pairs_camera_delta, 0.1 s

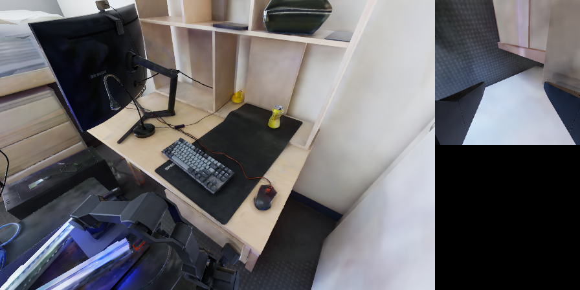R 34 475 673, 42 47 77, 60 -78 15, 84. Camera 618, 0 -76 -65

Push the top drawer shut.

position x=+12 y=-6 z=+9 rotation rx=-2.5 ry=-1.6 rz=-6.8 grip=+1
